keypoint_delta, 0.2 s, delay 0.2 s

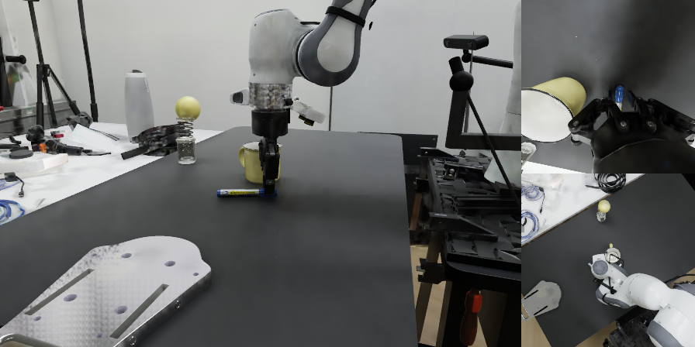R 17 260 749, 0 100 0, 7 0 -100, 40. Camera 283, 0 29 96, 100 0 0

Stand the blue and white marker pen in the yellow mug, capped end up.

R498507502502501460496501540
